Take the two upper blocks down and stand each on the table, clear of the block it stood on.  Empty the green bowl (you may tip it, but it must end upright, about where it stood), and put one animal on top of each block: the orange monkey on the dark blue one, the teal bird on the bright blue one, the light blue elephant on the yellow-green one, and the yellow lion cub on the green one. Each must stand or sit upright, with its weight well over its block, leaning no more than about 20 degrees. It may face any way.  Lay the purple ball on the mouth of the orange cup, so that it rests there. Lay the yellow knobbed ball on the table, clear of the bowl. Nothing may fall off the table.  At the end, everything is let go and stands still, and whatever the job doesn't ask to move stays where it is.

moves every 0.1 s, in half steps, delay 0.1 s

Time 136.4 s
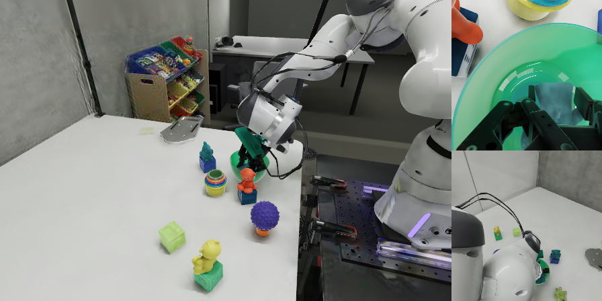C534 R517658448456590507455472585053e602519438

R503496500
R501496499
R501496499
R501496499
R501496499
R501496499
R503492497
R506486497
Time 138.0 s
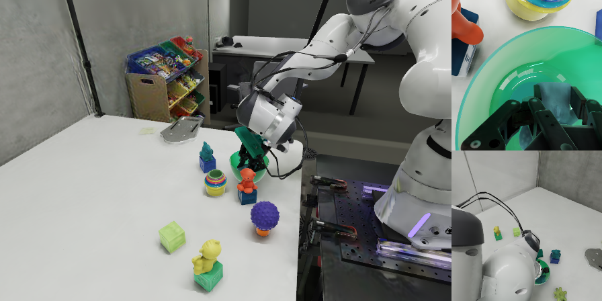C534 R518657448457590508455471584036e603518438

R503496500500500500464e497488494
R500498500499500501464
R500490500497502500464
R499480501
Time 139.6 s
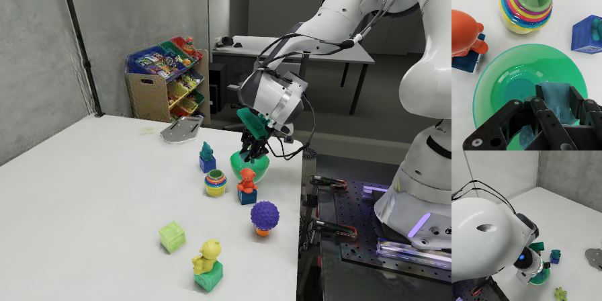C534 R519640448457590507454472584036e602498429

R493500504
R495500507
R495500507
R497500506
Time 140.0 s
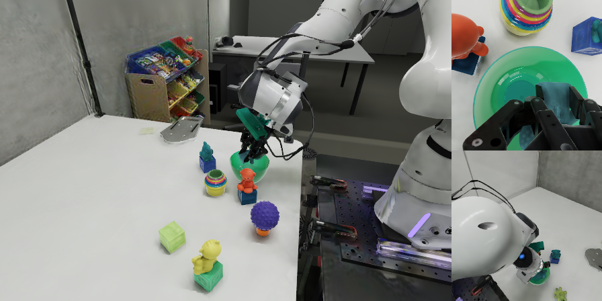C534 R518640448457590507455472585036e602498429

R497502503
hold
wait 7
R491482487502492493490
R483460472502484485490
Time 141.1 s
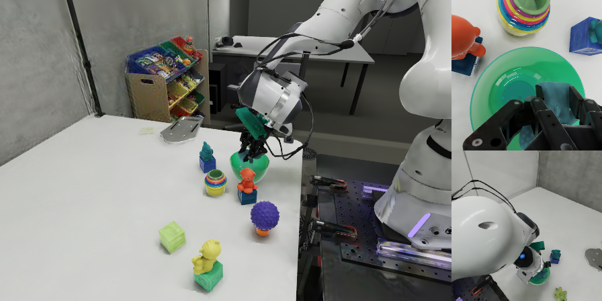C534 R517640447457590506455472585036e598495426

R479448462504474478490
R472424469508474479490
R466408469511474479490
R474412469509480483490
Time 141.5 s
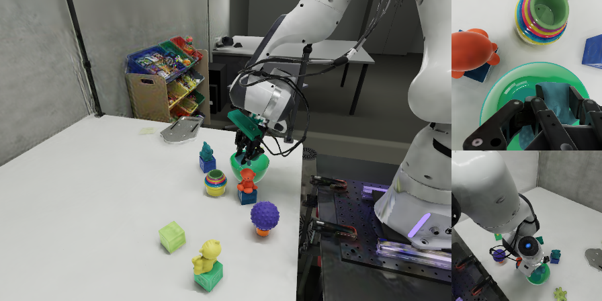C534 R512636442466594501441477578036e584486410

R482426454505478479490
R493444439503474473490
R504464442503478473490
R497474435504476472490
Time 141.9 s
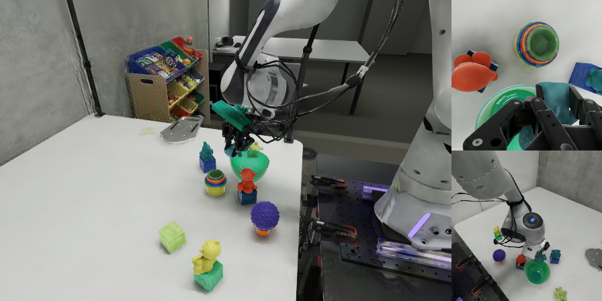C534 R504626434476597500428482568036e574477389

R492484429503474470490
R499492446502480476490
R488494446504482478490
R481498444508480476490
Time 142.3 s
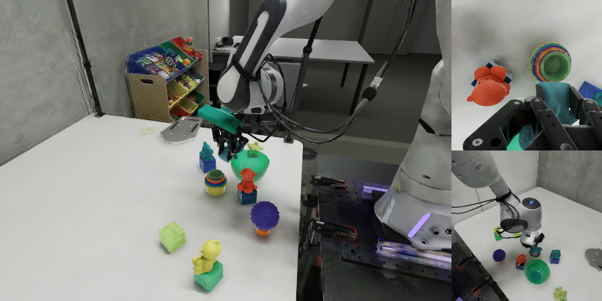C534 R500624425486599499420489559036e572475380

R480498448508482476490
R470502441514482477490
R466506439521484475490
R466510442524484476490
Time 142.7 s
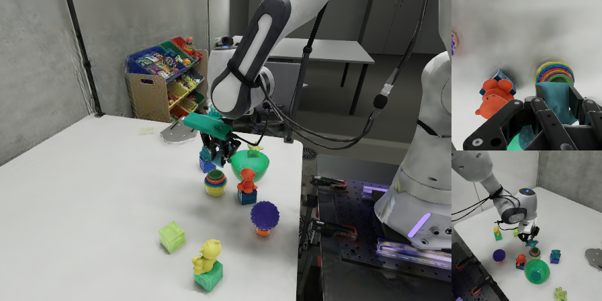C534 R494622412497600505413495550036e568476371

R462514440529486476490
R460514442534486475490
R465514456532488479490
R461514457536490480490
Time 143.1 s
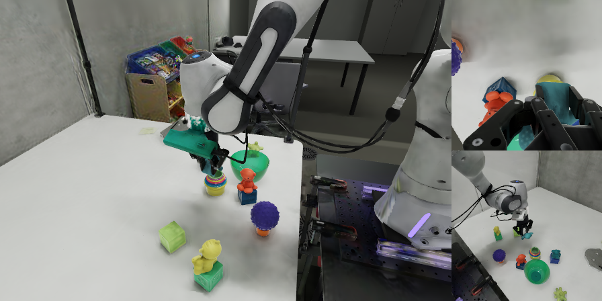C534 R487622400507598519410498543036e564479359

R459514459541490479490e456550410
R464512470538492482490e460548420
R459514464539492483490
R455514463543490482490
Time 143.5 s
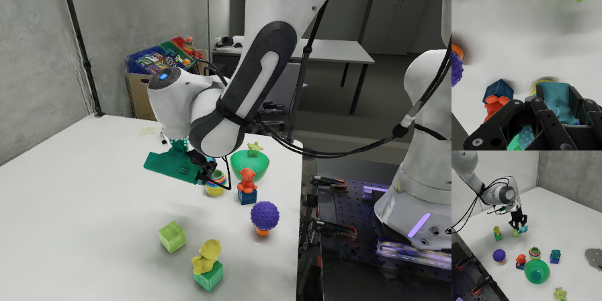C534 R482622391512594533408498539035e560483349

R461512476539492483490
R455516471542490483490
R452520468545490484490
R457520480539490486490
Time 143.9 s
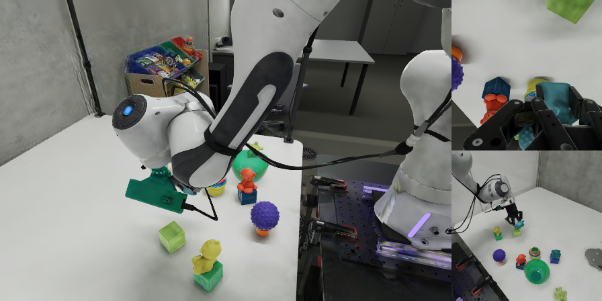C534 R476623382517585549406499535035e557491338

R453530475542490483490
R450538472546488482490
R455536484540490485490
R455554484539490486490
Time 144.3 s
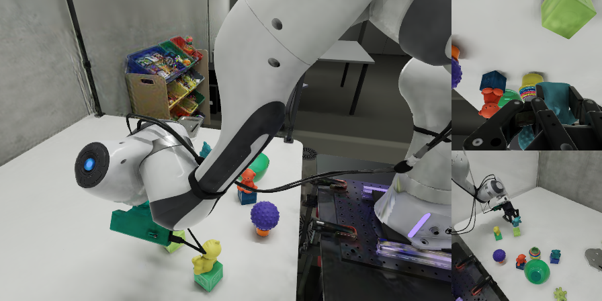C534 R470626372521573565405501530035e552505328

R461562490537492487490
R462564494535492487490
R469554501529492490490
R476552509520494492490
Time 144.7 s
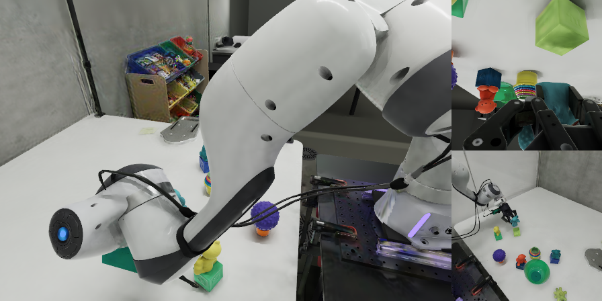C534 R466632368522563575404501527035e549517322

R482548516514496495490
R488542519510498496490
R491538522507500496490
R493534522
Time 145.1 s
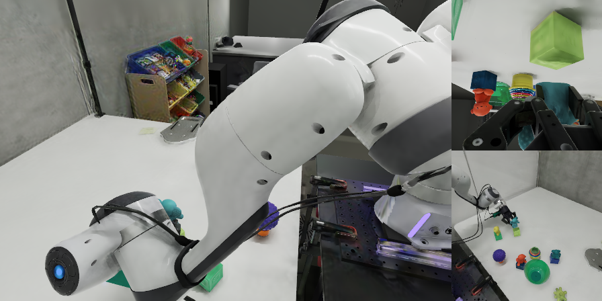C534 R465638367521559578403501525035e547526321

R495532521
R498534521
R501534518
R502534517
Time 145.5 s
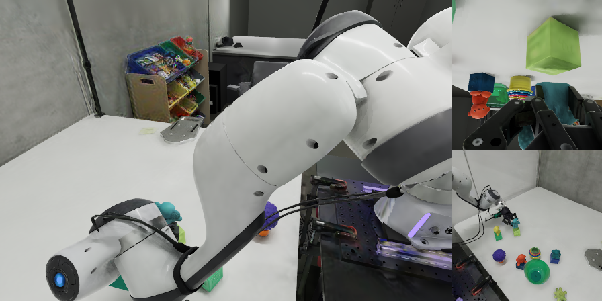C534 R464640368521558579403501525035e546529321

R502528517
R502524517
R503520519
R505518517
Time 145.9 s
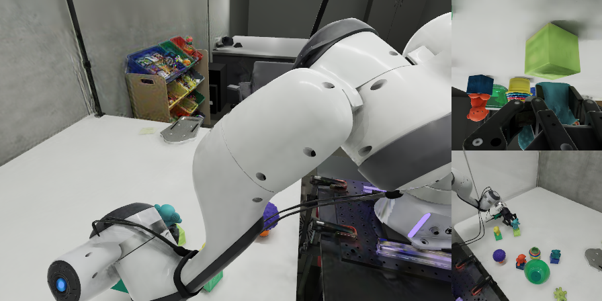C534 R463642368520558579403501524035e546531321

R505518517
R506518516
R504516516
R501510513
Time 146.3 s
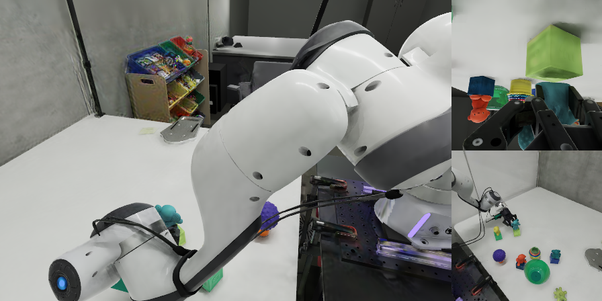C534 R464643369522558578403502526035e545532322

R498502507
hold
R500496497
R500496497
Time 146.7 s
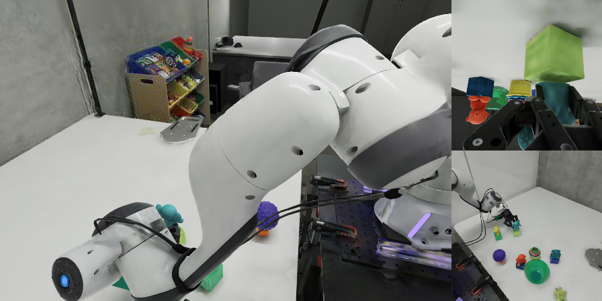C534 R464644370522558578403502526035e545533324

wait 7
R501502499
R501504499
R501508499
R501512499
R501512499
R500512500
R500510500
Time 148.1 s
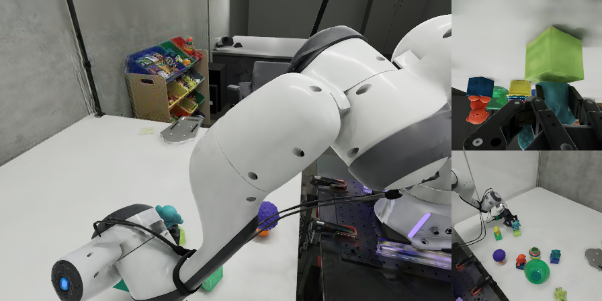C534 R464645370522557579403502526035e545533323

R499508499
R499508499500500500540
R497506497500500500540
R497506497500500500540
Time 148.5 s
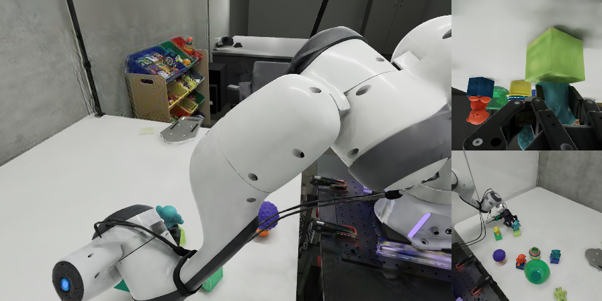C534 R464645370522557579403502526043e545533323

R497506497500500500534
R499504499500500500525
R499502499500500500517
R496492487500500500508
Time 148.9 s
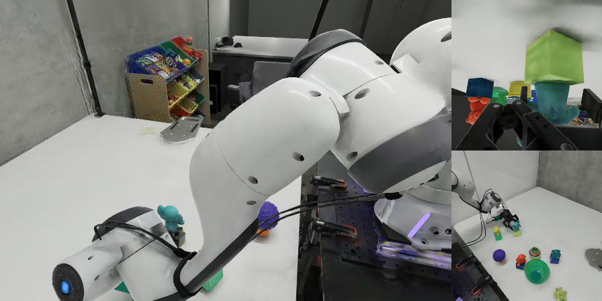C534 R464645369522557579403502525077e545534323

R494480476
R489450458
R487424444
R492434456
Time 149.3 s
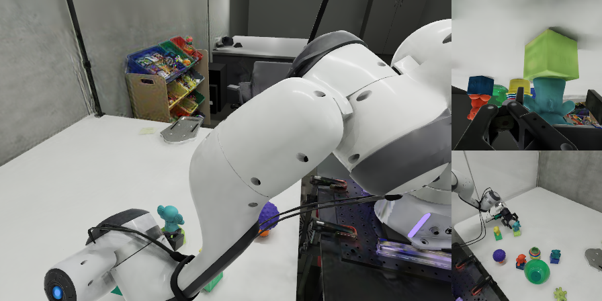C534 R462641365522556580403501525077e545534322

R497452473
R503474492
R506488503
R507494507
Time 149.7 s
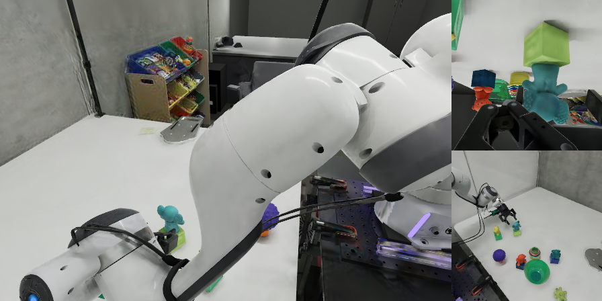C534 R461636361521556580403500525077e546532321

R505494506
R507494505
R506494503
R507494502
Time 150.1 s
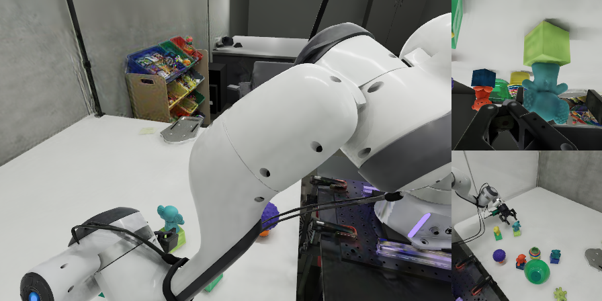C534 R461635362522556580403502525077e546531321

R504496499
R504498499
hold
R500504497
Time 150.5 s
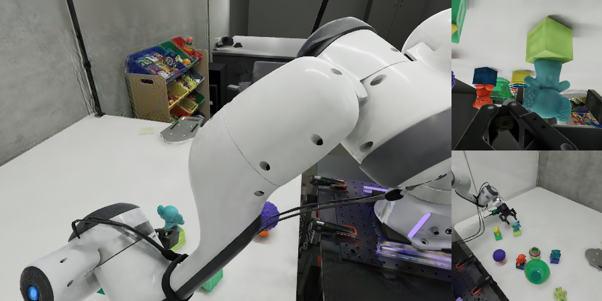C534 R462635362523557579403503526077e546530321

R497504497
R497504497
R497504497
hold
